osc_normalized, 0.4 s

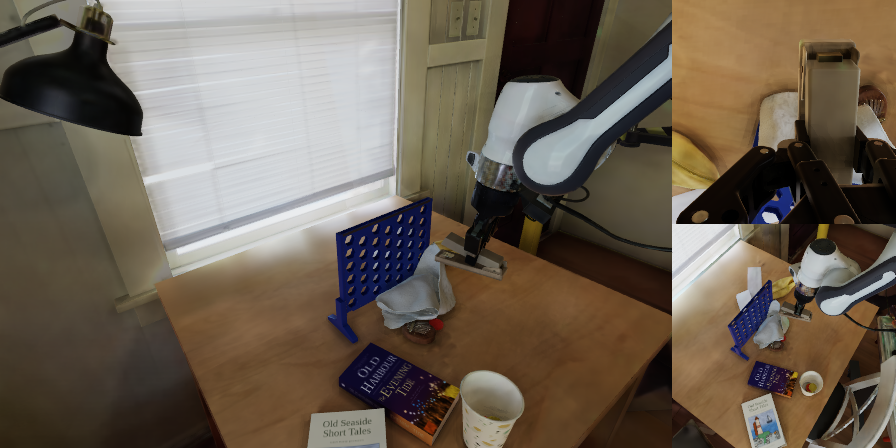R 490 -163 174, 14 -3 -99, 21 98 0, 31. Camera 444 526 605, 41 -78 -47, -90 -43 -6

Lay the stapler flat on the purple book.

[0.101, 0.356, -0.016, 0.000, -0.004, 0.003, 0.71]
